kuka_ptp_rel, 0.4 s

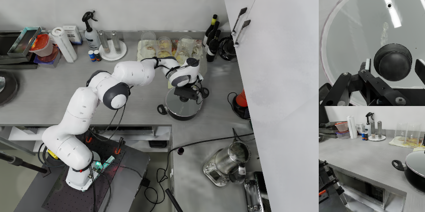R joints -15 47 -24 -82 18 123 -45, 589 -399 143, -7 0 -100, -4 100 0, 70. Camera -99 -479 1332, 43 16 -89, 35 -94 0

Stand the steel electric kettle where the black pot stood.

PTP_REL {A1 0.03, A2 -0.09, A3 -0.03, A4 -0.17, A5 0.02, A6 0.08, A7 -0.05}
GRIP(69.9)
